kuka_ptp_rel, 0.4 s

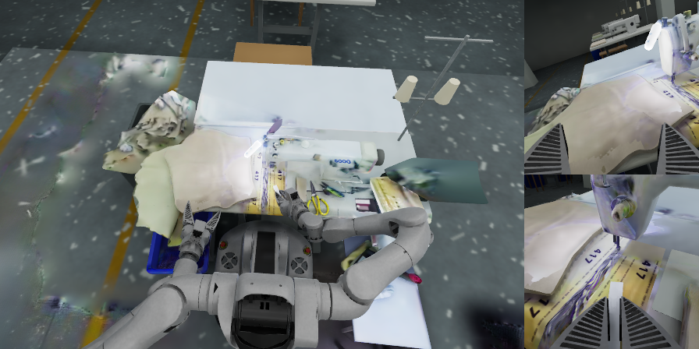R joints 6 -55 -139 -130 84 12 -45, 527 -47 39, 72 38 -58, 48 -88 1, 14. L joints 168 45 -24 -166 -26 20 35, 364 261 177, 93 0 -36, -11 -95 -30, 118. Camera -124 14 1257, 52 2 -85, 6 -100 2

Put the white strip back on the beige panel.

R: PTP_REL {A1 -0.20, A2 -0.20, A3 0.15, A4 -0.04, A5 -0.20, A6 -0.12, A7 0.03}
R: GRIP(11.3)
